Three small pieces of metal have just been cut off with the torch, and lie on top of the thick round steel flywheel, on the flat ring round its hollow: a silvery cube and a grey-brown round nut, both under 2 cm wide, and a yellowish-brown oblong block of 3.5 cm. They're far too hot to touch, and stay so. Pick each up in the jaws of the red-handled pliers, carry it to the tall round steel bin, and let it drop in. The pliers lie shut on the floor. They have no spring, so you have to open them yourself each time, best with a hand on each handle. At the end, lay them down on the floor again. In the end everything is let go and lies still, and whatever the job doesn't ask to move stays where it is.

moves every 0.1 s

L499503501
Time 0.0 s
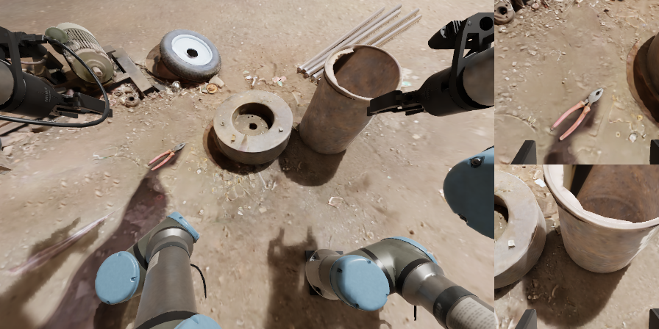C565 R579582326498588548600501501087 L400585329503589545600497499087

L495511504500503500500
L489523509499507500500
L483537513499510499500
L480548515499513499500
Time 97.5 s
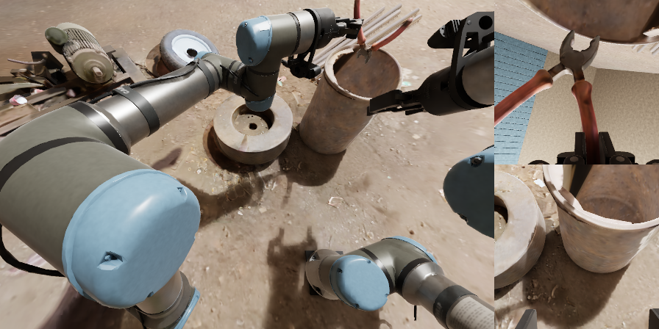C565 R579582327499588548600501500087 L567561381585517549448527581014

hold
hold
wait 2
L487495501497499500490
L454484504491494500490
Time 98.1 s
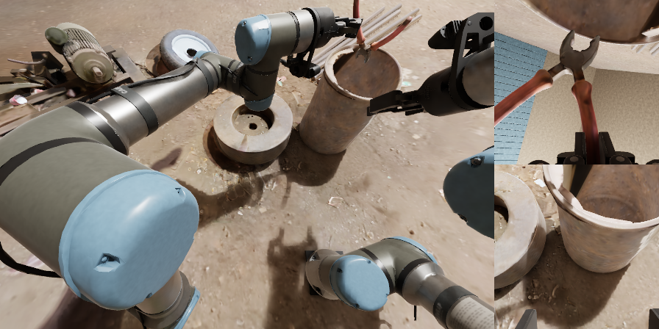C565 R579582326498588548600502500087 L565560381585518550447529580014

L411473502482488500490
L381470494476483499490
L376476480474482497490
L394487472477483496490
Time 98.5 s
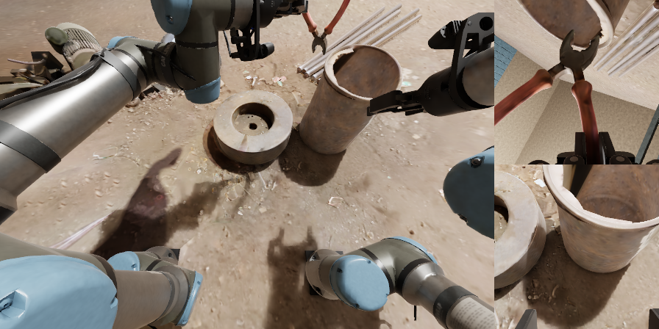C565 R579582326498588548600502500087 L525550378575532558434549557014

L430496475484488497490
L469500487492494498490
L493501496
hold
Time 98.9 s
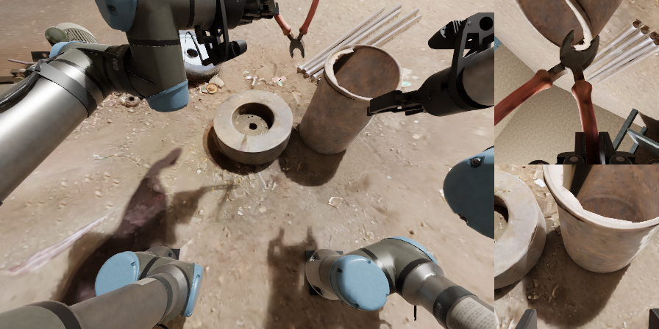C565 R579582326498588548600502500087 L512550373571536561432556546014

L500502500
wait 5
L494508505498498500490
L474526516491493498490
L444553530481485495490
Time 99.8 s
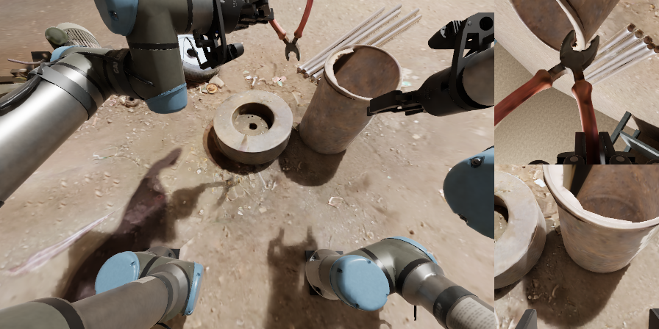C565 R579582326498588548600502500087 L507555376568539562430560539014

L412580539470476490490
L387602538463468486490
L420572523474477490490
L409580513472474487490
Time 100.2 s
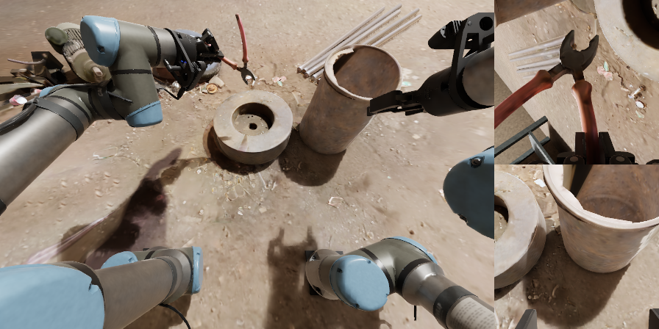C565 R579582326498588548600502500087 L474585387555554564435576491014

L393593500466467482490
L402584499470469483490
L407584483470467481490
L404591466468462477490
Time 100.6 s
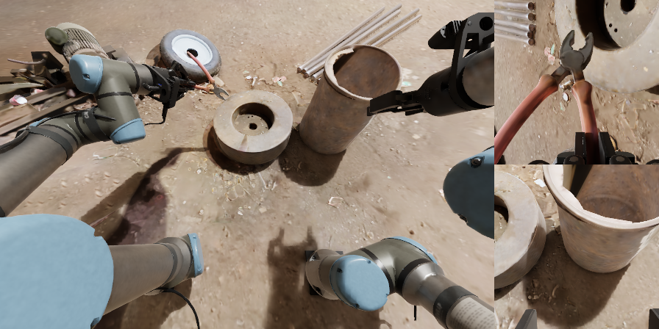C565 R579582326498588548600502500087 L439616384544567560467574442014

L412582469471466480490
L427573458473466478490
L435574447473463475490
L441567451476466478490
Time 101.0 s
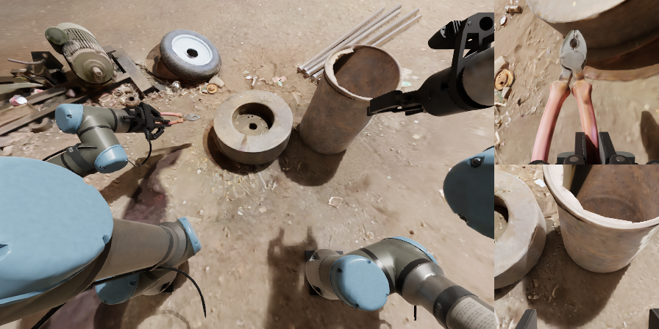C565 R579582326498588548600502500087 L410647366539576553522548415014

L459555452479469480490
L469550450480470479490
L465560436476462473490
L481542452483471479490
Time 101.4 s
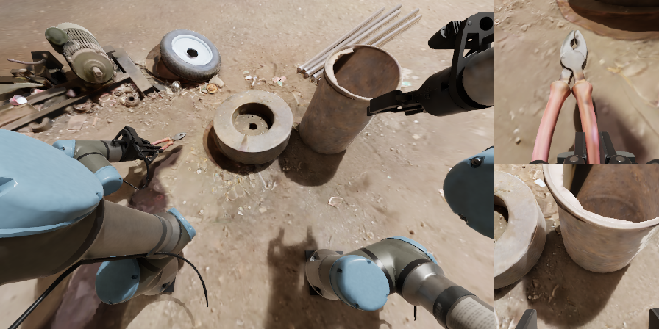C565 R579582326498588548600502500087 L399665347540578549563515424014

L491524470489482487490
L497510487495492494490
L499502497
L500500500
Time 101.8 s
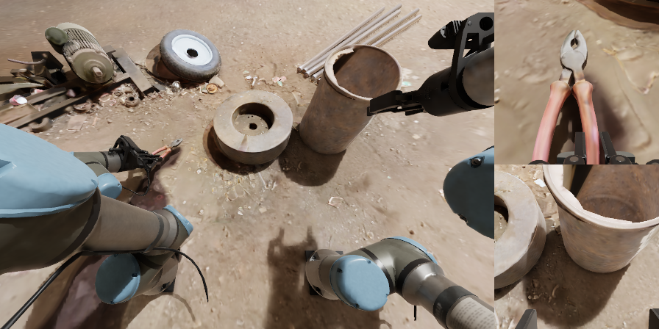C565 R579582326498588548600502500087 L398670342541578548573505431014

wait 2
L500503500
L500507500
L500509500
L500509500
L500508500
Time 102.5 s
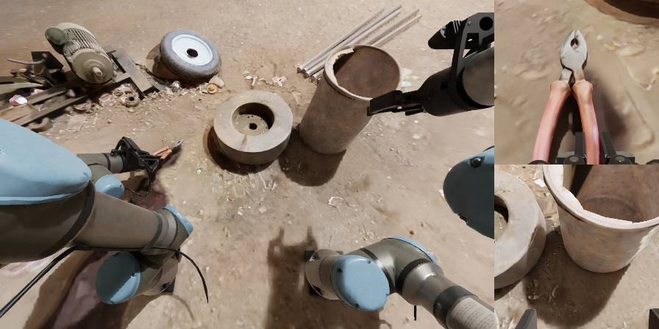C565 R579582326498588548600502500087 L398672342541578548573505431014

L500508500
L500505500
L500505500
L500504500
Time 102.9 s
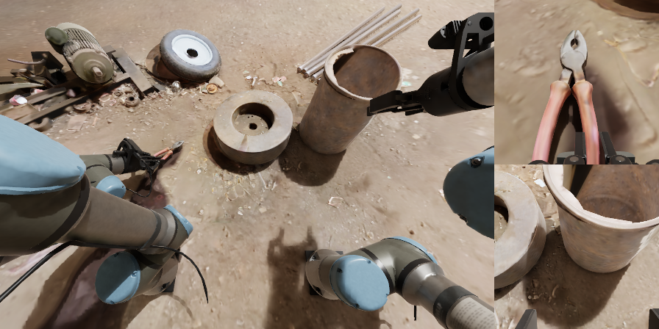C565 R579582326498588548600502500087 L398674342541578548573505431014

L501505500501500501490
L500504500
L501505500
L500504500
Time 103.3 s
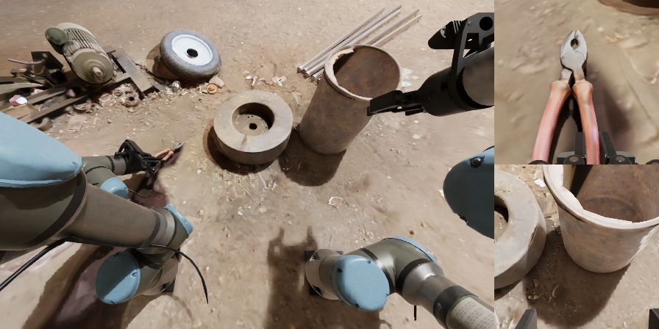C565 R579582326498588548600502500087 L398676342540577549573506431014

L500504500
L500503500
L500503500
L500502500
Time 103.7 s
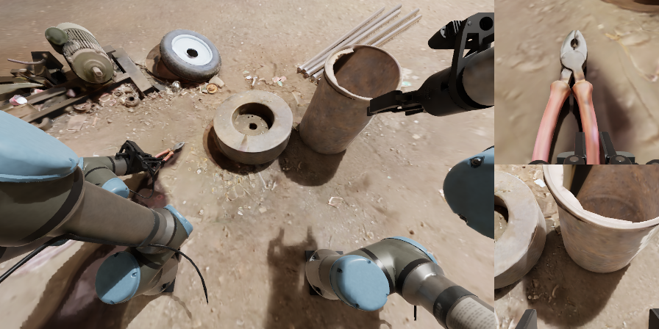C565 R579582326498588548600502500087 L398677342540577549573506431014

L500502500
L500503500
L501503499
L501503499
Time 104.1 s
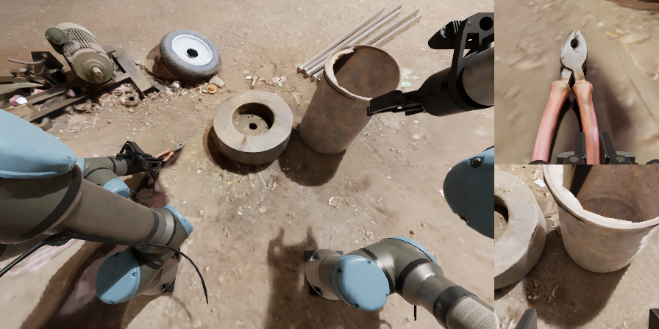C565 R579582326498588548600502500087 L398678342540577549573506431014

hold
L499502500
L500503500
L500503500
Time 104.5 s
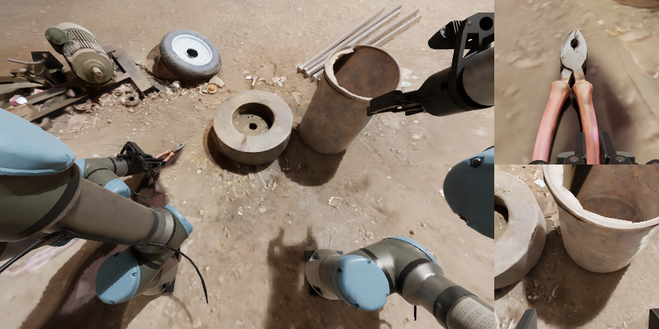C565 R579582326498588548600502500087 L398679342540577549573506431014

L500502500
hold
hold
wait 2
L500500500500500500514
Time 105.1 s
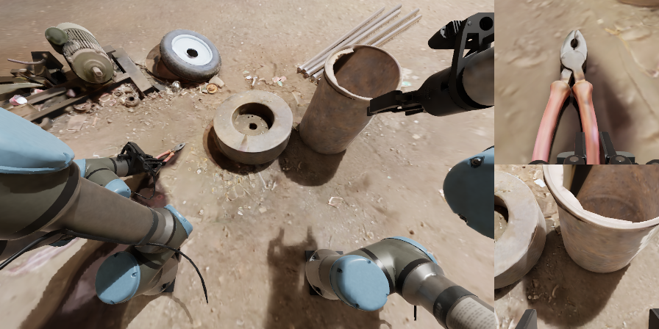C565 R579582326498588548600502500087 L398679342540577549573506431014

L500500500500500500513
L500500500500500500513
L500500500500500500506
hold
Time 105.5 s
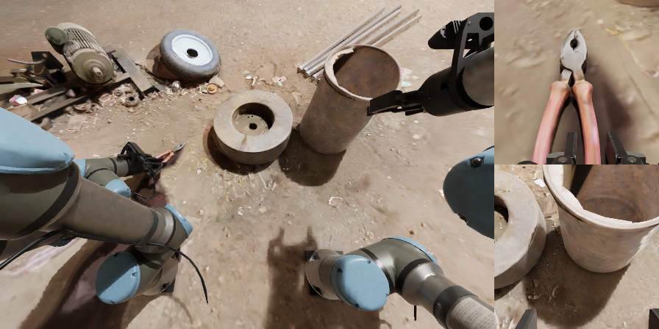C565 R579582326498588548600502500087 L398679342540577549573506431027

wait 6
L500496500
L500492500
L500486500
L500484500
L499483500
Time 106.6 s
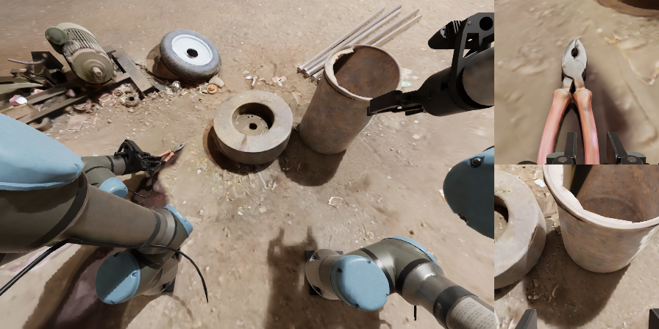C565 R579582326498588548600502500087 L398675342540577549573506431027

L499483500
L497484498500500500517
L496484497500500500517
L495485496500500500531
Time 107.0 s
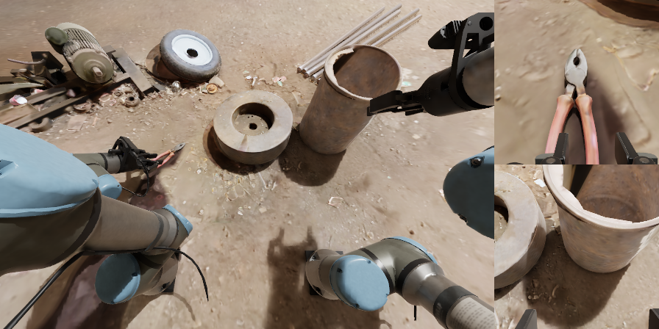C565 R579582326498588548600502500087 L397669341540577549573506431042

L495484496500500500519
L495484495500500500529
L495484495500500500517
L495484495500500501528
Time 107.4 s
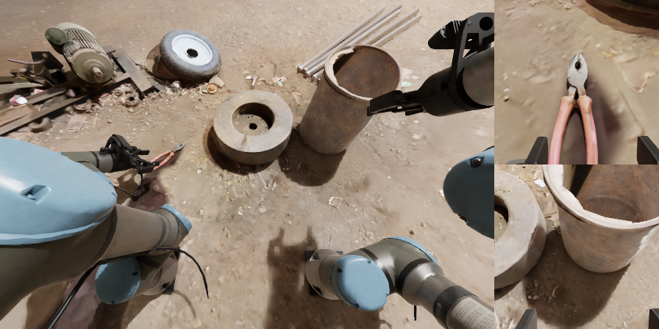C565 R579582326498588548600502500087 L395663339540577549573505431073

L495485496500500501516
L496490497500500500514
L498496499
hold
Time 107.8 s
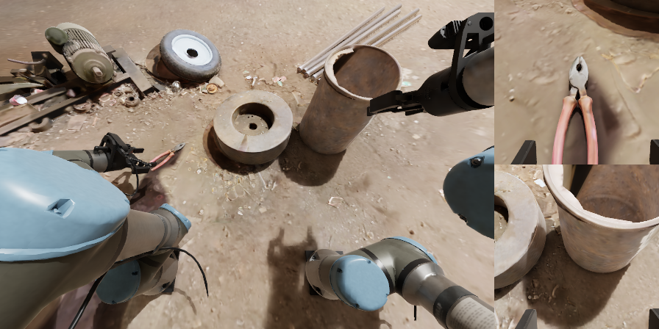C565 R579582326498588548600502500087 L394660338540577549573505431087

hold
hold
hold
hold
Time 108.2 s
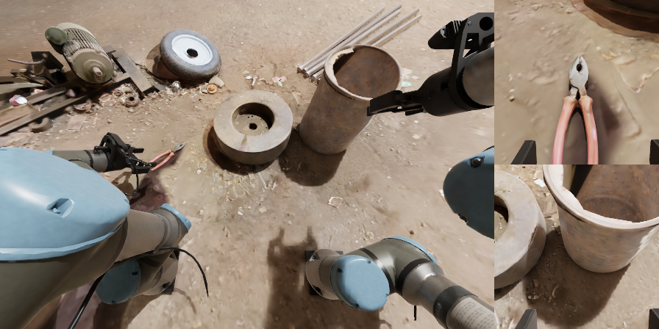C565 R579582326498588548600502500087 L394660338540577549573505431087

hold
hold
hold
hold
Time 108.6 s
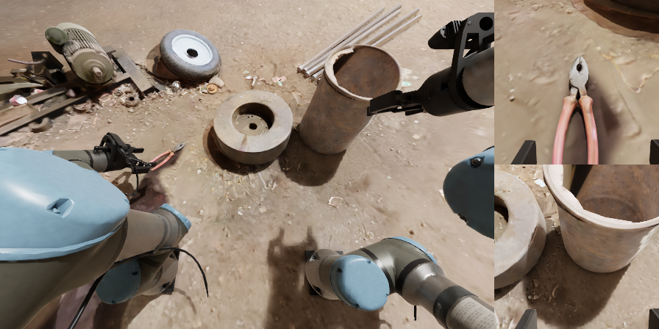C565 R579582326498588548600502500087 L394660338540577549573505431087

hold
hold
hold
hold
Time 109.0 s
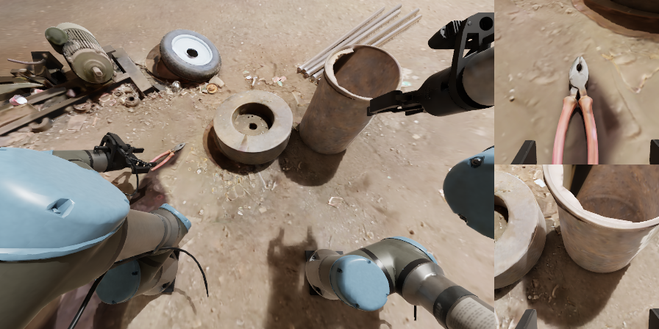C565 R579582326498588548600502500087 L394660338540577549573505431087

done
